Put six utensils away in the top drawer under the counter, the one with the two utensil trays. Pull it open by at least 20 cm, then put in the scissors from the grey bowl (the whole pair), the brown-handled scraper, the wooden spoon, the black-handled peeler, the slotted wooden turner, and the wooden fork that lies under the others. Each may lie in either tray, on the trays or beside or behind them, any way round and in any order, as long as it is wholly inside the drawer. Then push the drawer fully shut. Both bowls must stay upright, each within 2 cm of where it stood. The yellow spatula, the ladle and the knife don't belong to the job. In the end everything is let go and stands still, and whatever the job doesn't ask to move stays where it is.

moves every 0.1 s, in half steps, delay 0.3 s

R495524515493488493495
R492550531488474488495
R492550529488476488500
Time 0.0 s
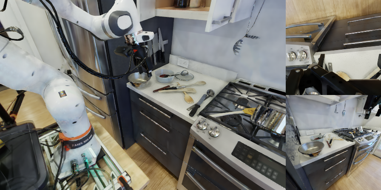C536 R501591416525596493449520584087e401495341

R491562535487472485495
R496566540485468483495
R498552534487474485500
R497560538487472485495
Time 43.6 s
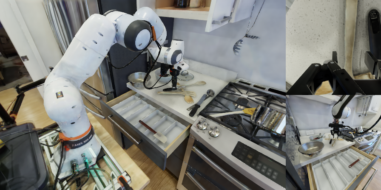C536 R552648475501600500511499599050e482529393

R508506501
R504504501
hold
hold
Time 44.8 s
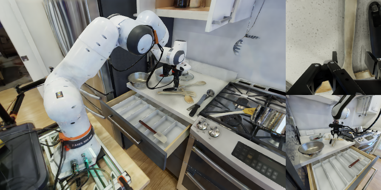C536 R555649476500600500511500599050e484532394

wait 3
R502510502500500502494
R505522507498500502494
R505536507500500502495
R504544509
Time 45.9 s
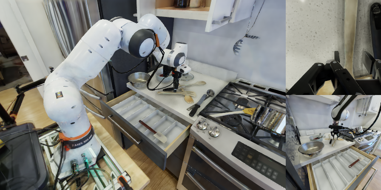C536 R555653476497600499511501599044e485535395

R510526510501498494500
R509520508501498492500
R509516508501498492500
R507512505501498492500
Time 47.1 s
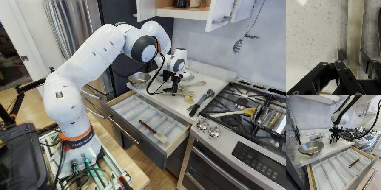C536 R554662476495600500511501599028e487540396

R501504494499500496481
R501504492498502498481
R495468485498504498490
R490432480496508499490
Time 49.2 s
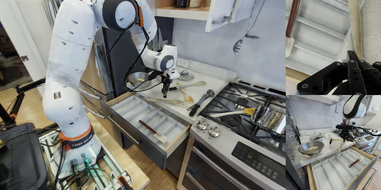C536 R532649447496600495540506591000e470510382

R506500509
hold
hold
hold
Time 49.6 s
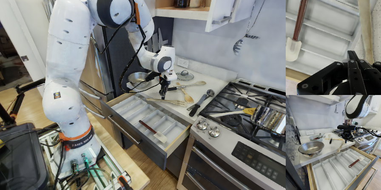C536 R529649443496600495543507590000e468508380

hold
R478492518502490498515
R453484534504482499515
R451484533504482499514
R434490534505480497525
R427496531505478497520
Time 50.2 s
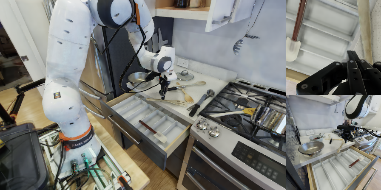C536 R528649445496600495541506591006e468508381

R421498528505478495517
R433496518505482497508
R441498511503488496507
R452500505501492496507
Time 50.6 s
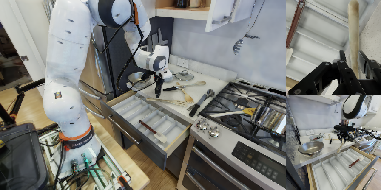C536 R520649453497600498532503595031e467508383

R457500502501494496505
R461502501
R465500500500498498500
R470500498
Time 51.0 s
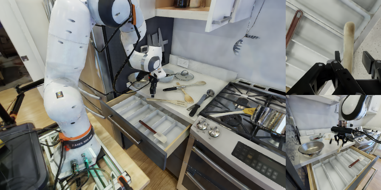C536 R512651458498600499524501597042e465508384

R474500499
R476502499
R476502499500502498500
R476504499
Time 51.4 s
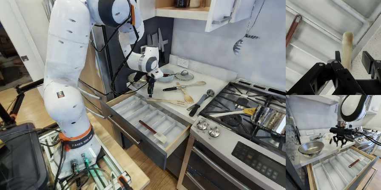C536 R509652460498600499521501598041e464508385

R480504498
R485502495
R489502494
R489500492
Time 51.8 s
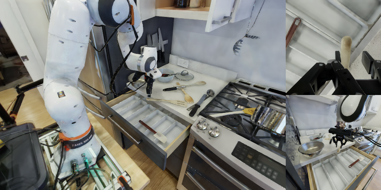C536 R506652461499600500521501598041e464508386

R491500492
R491500492
R491500492
R493498493
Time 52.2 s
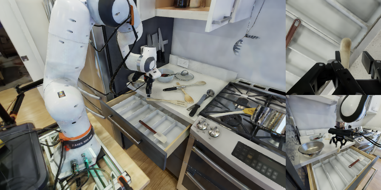C536 R506653461499600500521501598041e463508386

R495496495
R499494496
R501492496
R501492496
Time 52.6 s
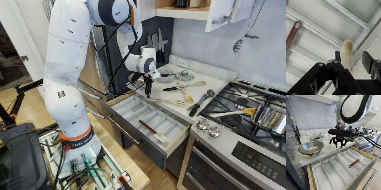C536 R505654460499600500522501598041e463508386

R500494498
R500496498
hold
hold
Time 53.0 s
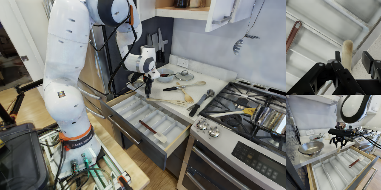C536 R505653460499600500522500598041e463507386

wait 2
R498514502
R495528503500498500500
R495540505
R497548507
R500552510
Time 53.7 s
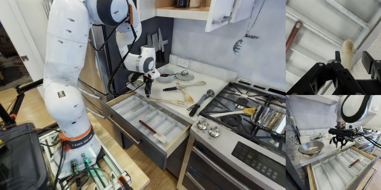C536 R504653460500600500522500598041e463507386

R502552511
R504548509
R506544511
R508538512
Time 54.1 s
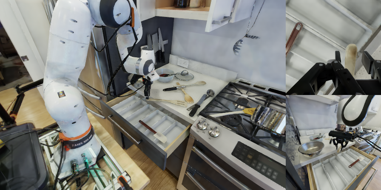C536 R503657459499600499521501598041e464509387

R508532512
R508528512
R510524512
R510522512500500498460
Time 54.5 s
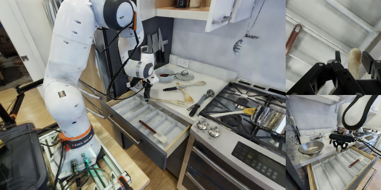C536 R503661459499600499521501598041e466511389

R510520514500500498460
R510518514500500498461
R510516514500500498470
R510516514500500498478
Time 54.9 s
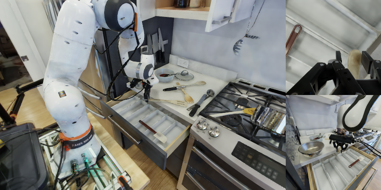C536 R502662458499600499522501598034e467512389

R510514514500500500478
R508512512502500500478
R505510507
R503502505
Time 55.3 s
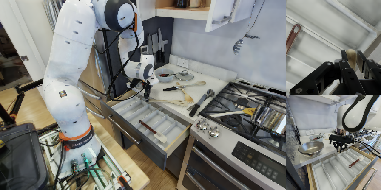C536 R503663459500600499522501598022e467512390

R502494502
R502486502
R500480502
R498482500
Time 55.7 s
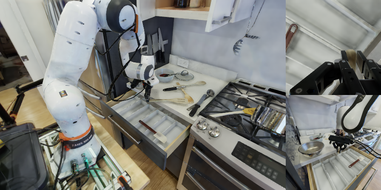C536 R504664460500600500522500598022e467513391

R496482497
R495484495
R495484495
R495484495
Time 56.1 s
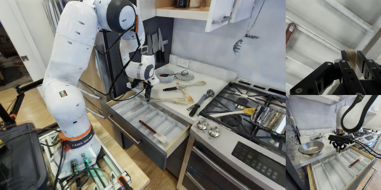C536 R504664461500600500522500598022e467513391

R495484495
R495484495
R495484495
R497486493
R496488491
R494492489
R492496488
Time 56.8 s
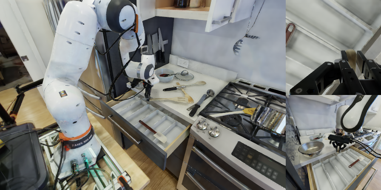C536 R504663461500600501522499598022e467513391

R494500491
R495500495
hold
hold
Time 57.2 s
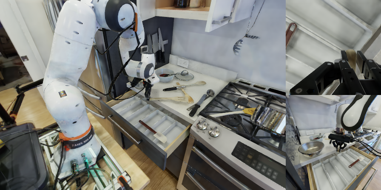C536 R504662461500600501522500598022e467512390

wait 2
R483490481500506502490
R463480460500512502490
R465478461500512502490
R457484447500520502490
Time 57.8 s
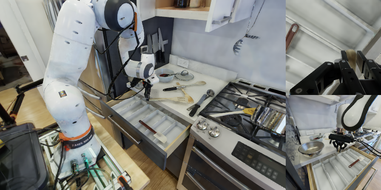C536 R503662460499600500522500598022e466511389

R452494440499530504490
R456500445502530502490
R454510442502534502490
R452518440504538503490
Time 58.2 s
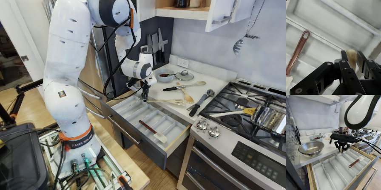C536 R498660453497600499528502596022e463508387

R462516452504534503490
R463524450504536503490
R461530450504540503490
R467528459504534501490
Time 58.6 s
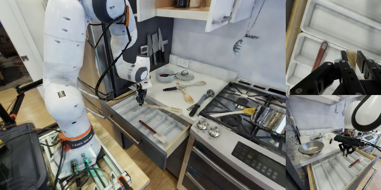C536 R490662444493600498542505591022e461505384

R469542461504532501490
R472554464504532501490
R481552474504528501490
R485566481502524500490
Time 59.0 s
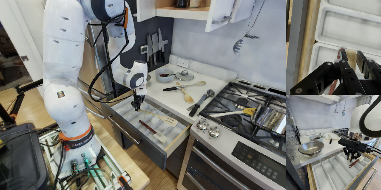C536 R484666435489599498555507583022e461505383

R489572492502522500490
R492574499502518500490
R495562505502514498490
R500556510502512498490
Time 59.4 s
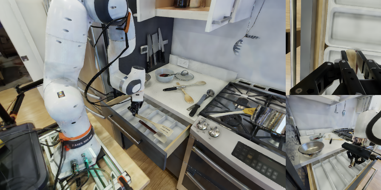C536 R480672429488599500564508576022e463507385

R505552515503510496490
R509548518503508496490
R511546518503508496490
R511544518502508498490
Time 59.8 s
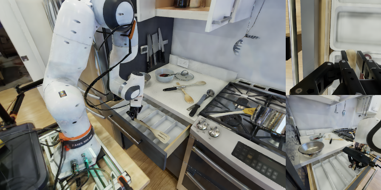C536 R478679427487599500567509573022e467512389

R511542518502508498490
R511540516503506496490
R511540516503506496490
R509536516503506496490
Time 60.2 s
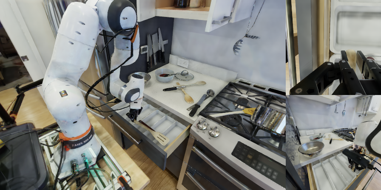C536 R478683426487599500568509572022e469515391

R509530516503506496490
R511526516503506496490
R511522516503506496490
R511520516503506496490
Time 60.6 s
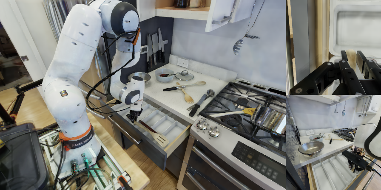C536 R477686426486599500569509572022e471517393

R511518516503506496490
R508516514
R504514509
R503508505
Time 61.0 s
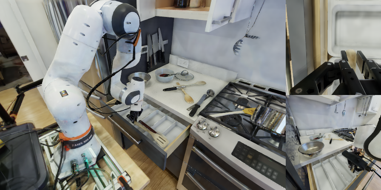C536 R478687427487599501570509571022e472519394

hold
hold
hold
hold
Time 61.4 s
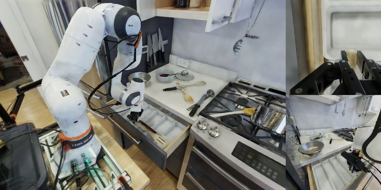C536 R479689429488599502571508570022e472521396

hold
R498496498500498500514
R498496498500498500514
R498496498500498500514
R498496498500498500509
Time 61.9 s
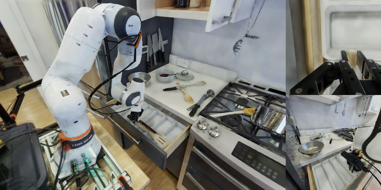C536 R479689429488599502571507570022e472521396

R507462505
R514428511500496500500
R525388519500492500500
R530356522498490500500
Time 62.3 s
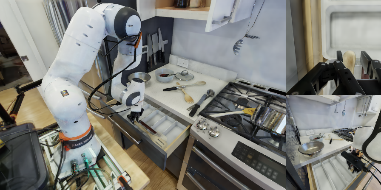C536 R479689429488599502571507570036e472520395

R542344526498484500500
R550344528498480498500
R564362539498474498500
R574380551498470498500
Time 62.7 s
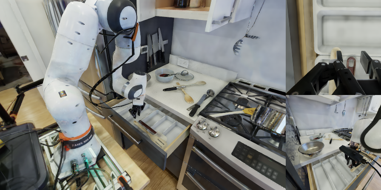C536 R483677434489599503569506572036e468513389

R572412559498468500505
R566440561500468502505
R561460563499470504500
R540478544499478506500
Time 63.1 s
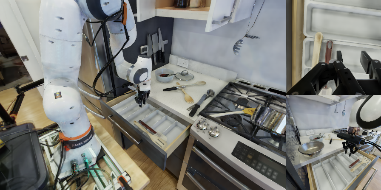C536 R494657441493600502560503580036e459503379

R542486547499476506500
R549490550497474504500
R560486560497470504500
R546492549499476504500
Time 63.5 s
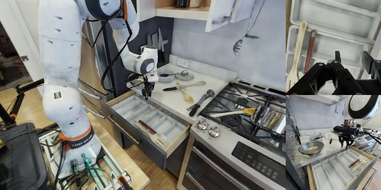C536 R504649449494600501551502586041e459503379

R549490552499476504506
R553490555499474504506
R561484563499470504505
R546490549499476504500
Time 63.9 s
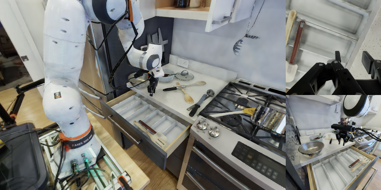C536 R512647456496600501541501591041e463505381

R547490554499476504500
R550490558499474504500
R558484568497470504500
R542488557499476506500
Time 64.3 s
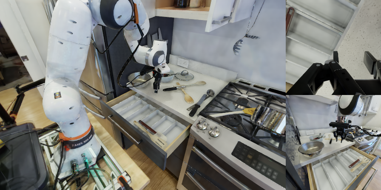C536 R521644462498600501531500595047e467509383

R545492562499476506505
R549496564499472504505e534552537
R559494572499468504500e536562544
R544498557499476504500
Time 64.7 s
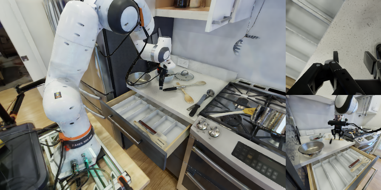C536 R529641469499600500521500598047e471513386

R548512560499476504500
R551524563497474504500
R557528566498474502500
R546528556499478504500
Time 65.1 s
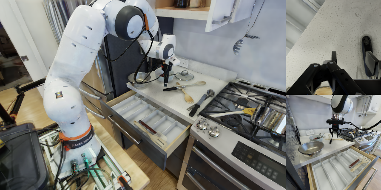C536 R537639477500600500510500599052e475519390

R537534550499482504500
R529538540499484504500
R524536535499486504500
R518534532499488504500
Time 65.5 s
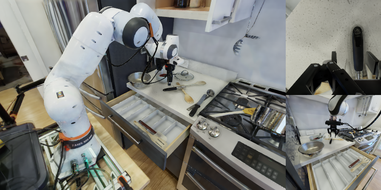C536 R545642483501600500501500600052e479527394

R515528529497488504500
R512522525497490504500
R508518524499490504500
R506516522499490504500
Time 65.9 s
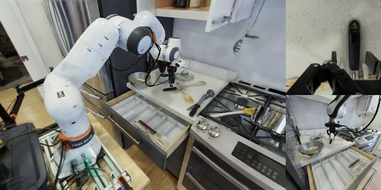C536 R549647487501600501497499600052e482534397

R506516520499490504500
R507516518497490504500
R503512515497492504500
R499506514499494504500
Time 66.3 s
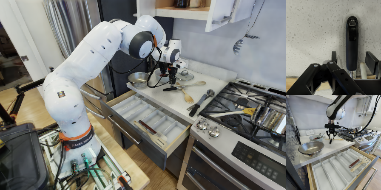C536 R551650489501600501495499600052e483538399

R496502511499494504500
R496500509499494504500
R494500509499494504500
R494500509499494506500
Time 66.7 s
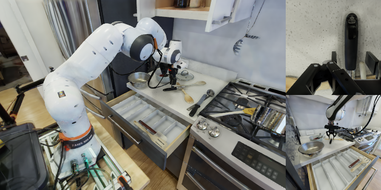C536 R552652490502600500494500600052e484540400

R494502509499494504500
R495502507
R495502507
R495500503
